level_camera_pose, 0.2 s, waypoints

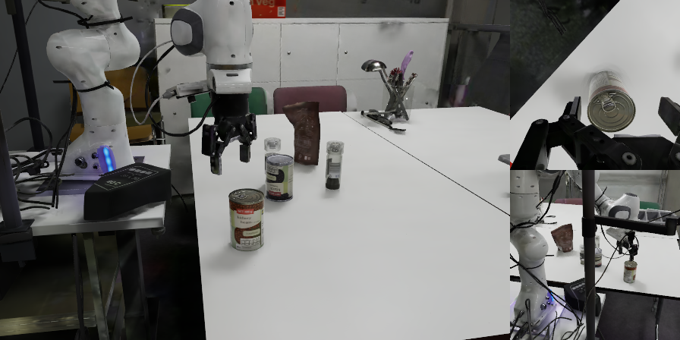R -50 301 806, -1 100 0, 59 0 81, 87. Camera 465, 0 36 93, 100 1 0
R487575451499600500559500581087

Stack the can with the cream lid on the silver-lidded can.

R488577451500600500559500581088
